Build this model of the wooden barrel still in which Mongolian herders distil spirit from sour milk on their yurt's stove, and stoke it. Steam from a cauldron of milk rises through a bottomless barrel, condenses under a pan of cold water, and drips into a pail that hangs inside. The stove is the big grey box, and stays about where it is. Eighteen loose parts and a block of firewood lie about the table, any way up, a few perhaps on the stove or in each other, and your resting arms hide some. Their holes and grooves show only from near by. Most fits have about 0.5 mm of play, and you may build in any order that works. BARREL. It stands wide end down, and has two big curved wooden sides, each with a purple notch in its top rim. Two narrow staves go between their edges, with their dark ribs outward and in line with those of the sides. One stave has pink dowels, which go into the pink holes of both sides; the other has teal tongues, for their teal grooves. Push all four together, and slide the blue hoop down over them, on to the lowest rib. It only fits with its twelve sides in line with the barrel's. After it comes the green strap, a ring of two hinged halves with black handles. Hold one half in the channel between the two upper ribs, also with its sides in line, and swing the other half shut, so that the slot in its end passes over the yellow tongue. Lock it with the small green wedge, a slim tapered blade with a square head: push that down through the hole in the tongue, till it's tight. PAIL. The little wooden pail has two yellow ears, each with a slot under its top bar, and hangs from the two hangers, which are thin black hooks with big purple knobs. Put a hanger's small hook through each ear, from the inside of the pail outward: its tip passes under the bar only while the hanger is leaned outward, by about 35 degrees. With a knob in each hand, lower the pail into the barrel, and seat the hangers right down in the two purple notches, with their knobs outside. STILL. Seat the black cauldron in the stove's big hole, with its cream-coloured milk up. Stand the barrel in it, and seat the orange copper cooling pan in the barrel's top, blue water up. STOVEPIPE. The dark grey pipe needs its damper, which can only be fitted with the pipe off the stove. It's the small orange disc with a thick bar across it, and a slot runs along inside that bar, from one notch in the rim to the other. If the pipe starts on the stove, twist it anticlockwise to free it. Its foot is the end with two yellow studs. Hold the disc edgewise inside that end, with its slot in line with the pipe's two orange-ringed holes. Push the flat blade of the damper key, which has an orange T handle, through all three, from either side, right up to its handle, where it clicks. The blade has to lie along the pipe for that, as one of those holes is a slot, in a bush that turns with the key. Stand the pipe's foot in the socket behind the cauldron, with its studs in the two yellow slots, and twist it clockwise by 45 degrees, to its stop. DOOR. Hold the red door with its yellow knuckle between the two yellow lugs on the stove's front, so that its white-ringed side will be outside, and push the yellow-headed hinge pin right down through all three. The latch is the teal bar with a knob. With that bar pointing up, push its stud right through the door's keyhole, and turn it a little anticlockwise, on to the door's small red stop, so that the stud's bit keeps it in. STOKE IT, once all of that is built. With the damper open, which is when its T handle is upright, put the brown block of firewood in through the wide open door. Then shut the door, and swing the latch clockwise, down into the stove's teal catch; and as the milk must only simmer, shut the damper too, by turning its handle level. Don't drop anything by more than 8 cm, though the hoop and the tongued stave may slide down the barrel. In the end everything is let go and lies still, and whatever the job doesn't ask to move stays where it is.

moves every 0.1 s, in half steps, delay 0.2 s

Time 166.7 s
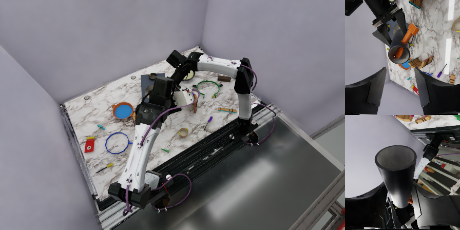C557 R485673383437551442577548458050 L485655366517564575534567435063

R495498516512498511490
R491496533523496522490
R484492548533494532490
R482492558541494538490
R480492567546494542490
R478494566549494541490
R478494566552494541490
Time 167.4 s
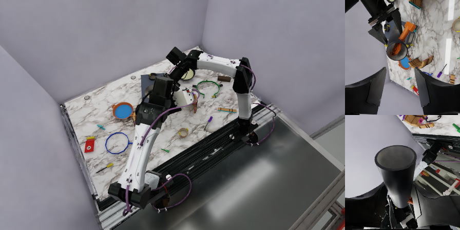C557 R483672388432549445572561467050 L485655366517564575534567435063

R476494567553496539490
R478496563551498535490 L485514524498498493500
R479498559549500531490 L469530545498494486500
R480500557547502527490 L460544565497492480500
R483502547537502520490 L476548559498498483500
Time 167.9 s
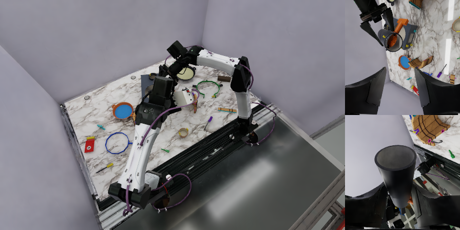C557 R481670397425545452558581486050 L484655366516564575536567435063

R481502548537504520490 L486558562494504481500
R480502550537504520490 L487558565495504479500
R479502555541506523490 L472562574498500476500
R480500550536506519490 L482556561497502480500
R481500553537506520490 L484558562498504479500
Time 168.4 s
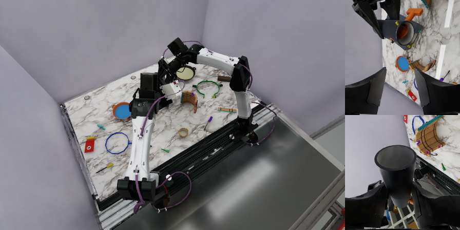C557 R479670402421544457548588500050 L475660376517563576549562438063

R479500555540506520490 L482554564499502477500
R479500559542506521490 L472562571499500474500
R481500553537508517490 L480560557497500478500
R482498554538508519490 L480562557498500476500
R482500554540508520490 L480558557499500474500
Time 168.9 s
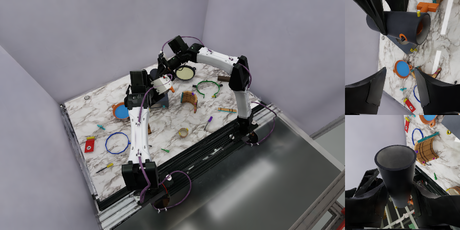C557 R478670407418542462541590512050 L469667386520561577556557440063

R479500559543508522490 L470562567499496472500
R482500554538508519490 L477560555496498475500
R481504556537508517490 L478560556497498473500
R481506556538508519490 L477550558502498474500
R479508562541508518490 L468552566503498472500
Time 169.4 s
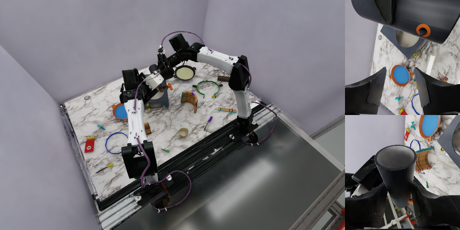C557 R476669413414540468531591528050 L461677398523559577566548443063

R481506556537508517490 L475546554502498477500
R483508557538510516490 L475540557502498477500
R482508558540510517490 L476528562508498476500
R482508561543510519490 L468530573509498474500
R484512555535510516490 L472530559507498478500
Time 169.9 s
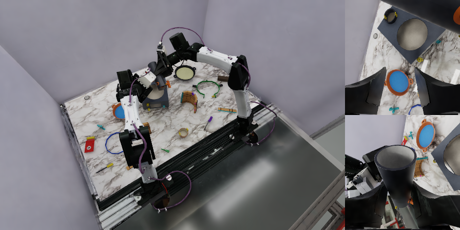C557 R474670418411537473524588541050 L455687407527558577574539445063

R484518558536512515490 L473534557505498476500
R484524558536512515490 L473530560506498475500
R482526561541512515490 L465532571507498473500
R485522556535512513490 L471532556505498479500
R484520558538512513490 L471538553504498478500
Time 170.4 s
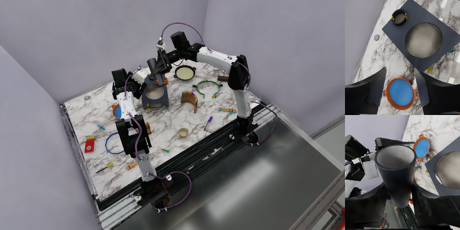C557 R473670423408532479516582555050 L448694419529553580581531450063

R485520561539512514490 L472536554505500476500
R484522562541514515490 L466536569507498473500
R487522558535514513490 L471534553505500479500
R486522559535514513490 L471540549502498477500
R485520561538514516490 L472538551505500476500
